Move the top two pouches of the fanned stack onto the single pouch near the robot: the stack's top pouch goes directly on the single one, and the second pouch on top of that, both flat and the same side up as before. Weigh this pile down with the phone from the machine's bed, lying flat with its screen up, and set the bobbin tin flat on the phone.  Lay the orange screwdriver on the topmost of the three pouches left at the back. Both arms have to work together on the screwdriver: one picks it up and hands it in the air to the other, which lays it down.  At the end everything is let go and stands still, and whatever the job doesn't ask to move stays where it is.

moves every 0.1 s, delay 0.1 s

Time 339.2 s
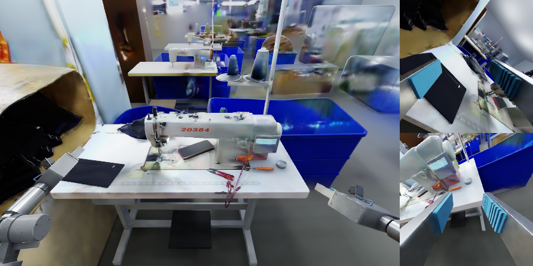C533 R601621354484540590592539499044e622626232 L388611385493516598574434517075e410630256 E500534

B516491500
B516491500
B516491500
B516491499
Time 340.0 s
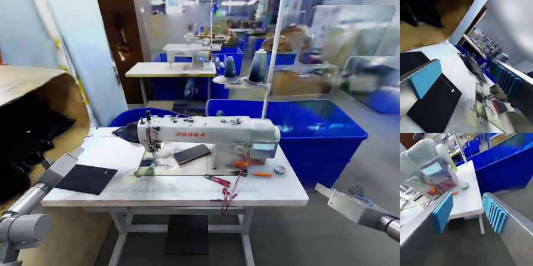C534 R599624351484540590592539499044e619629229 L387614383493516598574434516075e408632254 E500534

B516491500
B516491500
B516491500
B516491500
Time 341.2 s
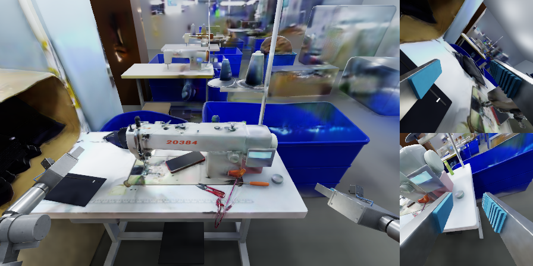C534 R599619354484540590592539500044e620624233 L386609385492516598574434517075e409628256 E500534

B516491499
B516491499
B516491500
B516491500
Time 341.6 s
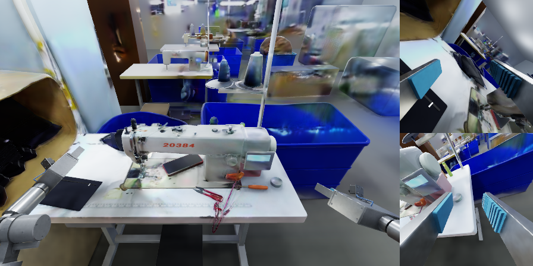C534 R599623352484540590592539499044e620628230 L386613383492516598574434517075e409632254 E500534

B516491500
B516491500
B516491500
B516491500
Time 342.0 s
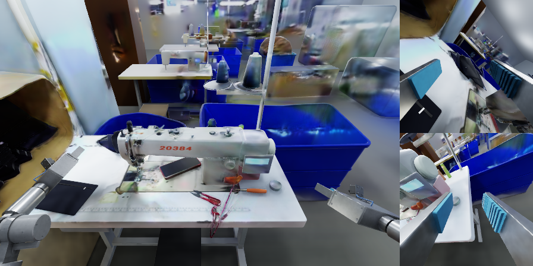C534 R598620352483540590592539500044e620626230 L385611382492516598574434517075e408629253 E500534

B516491499
B516491499
B516491500
B516492500
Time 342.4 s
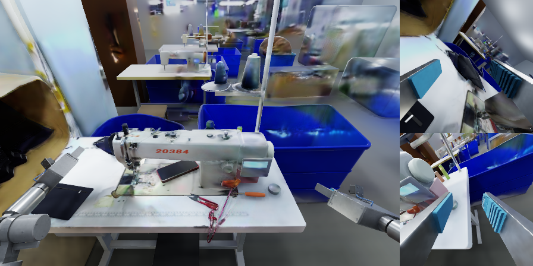C534 R598621351484540590592539500044e619626230 L385611382492516598574434517075e408630253 E500534

B516492500
B516491500
B516491499
B516491500
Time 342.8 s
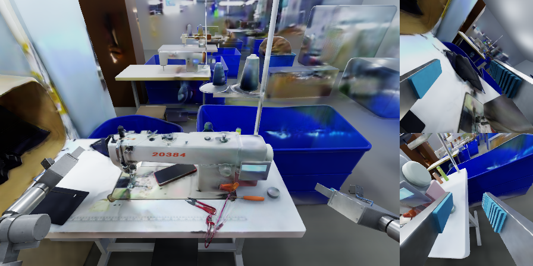C534 R596622354483540590592539500044e618627233 L383612382491516598573434518075e407631253 E500534

B516491500
B516491500
B516491500
B516491499
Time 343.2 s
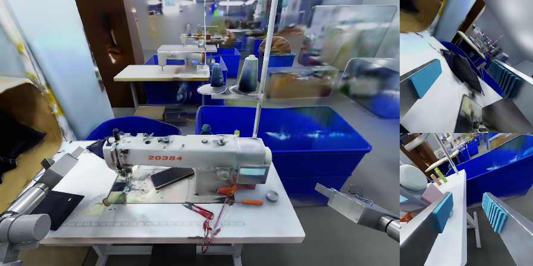C534 R600624351485540590592539498044e619629229 L387614385494516598574434516075e408633255 E500534

B516491500
B516491500
B516491500
B516491500
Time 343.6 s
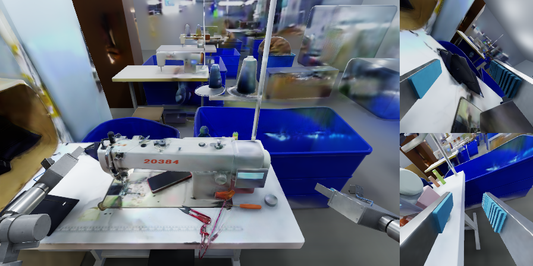C534 R598623354484540590592539499044e619628233 L385613385492516598574434517075e408631256 E500534

B516491500
B511494500
B507496500
hold
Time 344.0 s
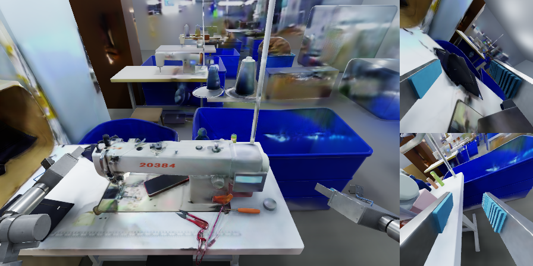C533 R600618353483540590592539500044e622624232 L387609383492516598574434517075e410627254 E500534

hold
hold
E543560
E543560
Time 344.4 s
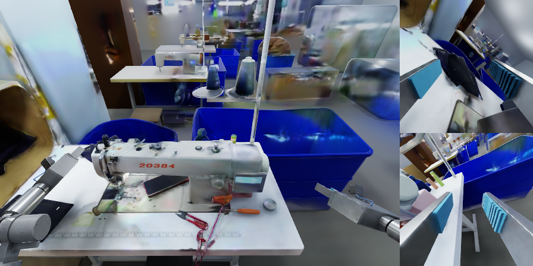C533 R600618353483540590592539500044e621624232 L387609383492516598574434517075e410627254 E501535

E516522
hold
hold
L498508505498499493500e504499503
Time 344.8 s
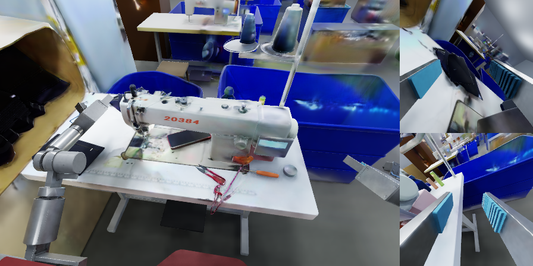C546 R614612335498540592591539485044e616618212 L408603399508516598575434505075e411621268 E509546

L498527515493496477500e514495513
L503545523487492461500e524490522
L513551525485491453500e528486526
L521544520487492455500e526485523
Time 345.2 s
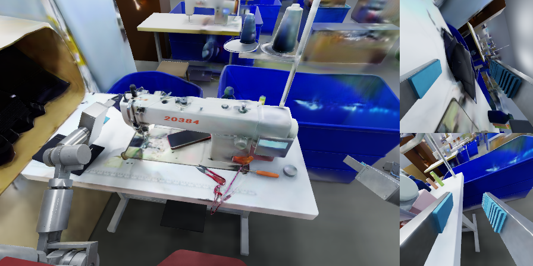C546 R614612335498540592591539485044e616618212 L408618405509528596541411522075e417619273 E509546

L519527512491495469500e518489515
L510510504497499489500e507495506
hold
hold
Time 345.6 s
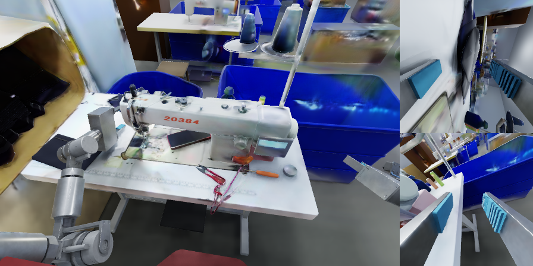C546 R614612335498540592591539485044e616618212 L414628410515534593506406534075e424615279 E509546

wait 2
L501501508e499497507
L504503526e496490520
L504503537501500499500e493485528
L502499529e494487522
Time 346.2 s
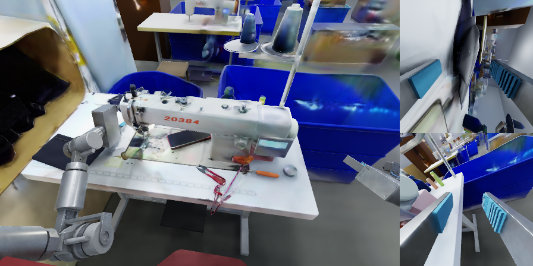C546 R614612335498540592591539485044e616618212 L416629417515533593505406533074e424612283 E509546

L501500512e498495509
L500499502
hold
hold
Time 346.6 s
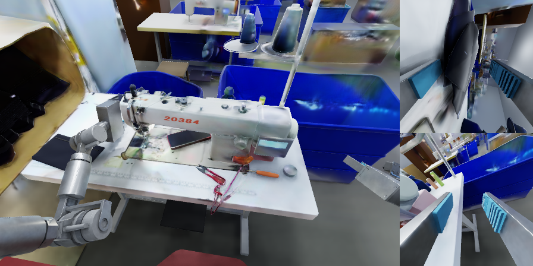C546 R614612335498540592591539485044e616618212 L417629422515533593505406533074e422609289 E509546

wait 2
L500496500501499500488
L500492500502499500488
L499492499502500500485
L500493498502500500487
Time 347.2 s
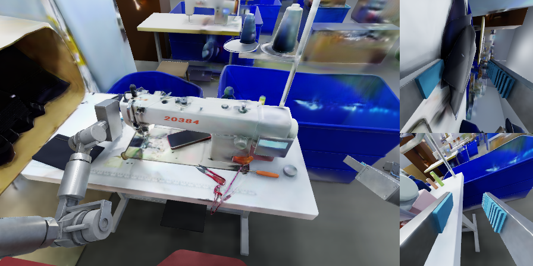C546 R614612335498540592591539485044e616618212 L416627422514531594504405531061e422610288 E509546

L500493498502500500483
L500493499501500500487e493504497
L500493500501500500484e491504497
L501492500502500500486
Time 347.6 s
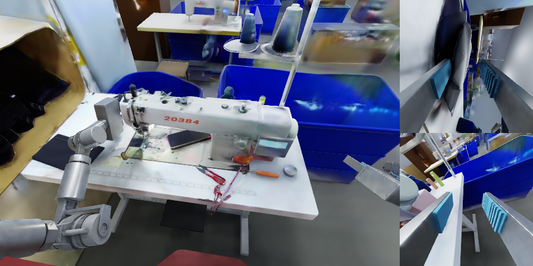C546 R614612335498540592591539485044e616618212 L417624421515529595503404529040e422611287 E509546

L499493500502500500483
L500493501501500500486
L501493501501500500476
L501492501502500500480e493502499
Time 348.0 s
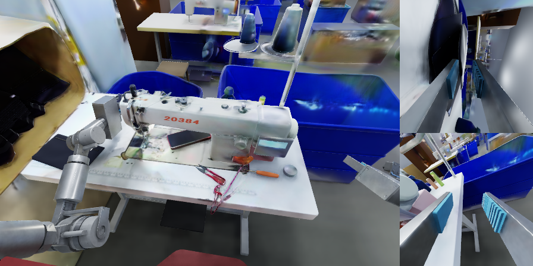C546 R614612335498540592591539485044e616618212 L416621421515527595504404526014e421611286 E509546

L499473495503500500500e495504497
L498455488504500500500
L499472492
L500495499
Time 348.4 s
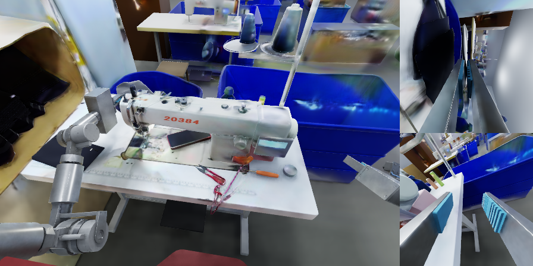C546 R614612335498540592591539485044e616618212 L415608419514522597503402521004e420612286 E509546

hold
hold
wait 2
L493501498499500500498e498500500
L474505492497499499498e495500501
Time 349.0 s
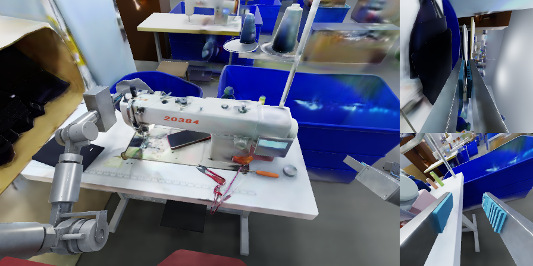C546 R614612335498540592591539485044e616618212 L415608419515522596503403522004e420612286 E509546

L454508484495498498498e492500501
L442505475494499497498e488499502
L443496468497501497498e487498503
L450485462501503499498e488498503
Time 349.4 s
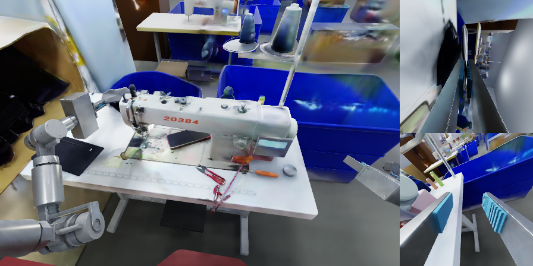C546 R614612335498540592591539485044e616618212 L396611410515529595501404529004e416612286 E509546

L460477460505505501498e489498503
L470473463508506502498e490497503
L480476469507505503498e492498503
L489484480505503503498e496499501
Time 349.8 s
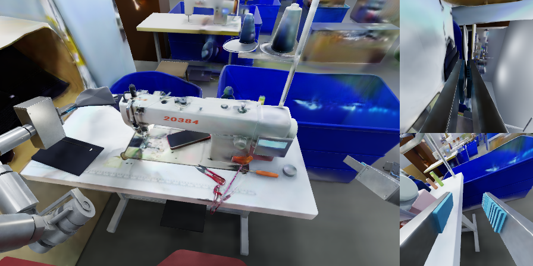C546 R614612335498540592591539485044e616618212 L380602394521523595505403522004e412611287 E509546

L496494492e499500500
L499499499
hold
hold
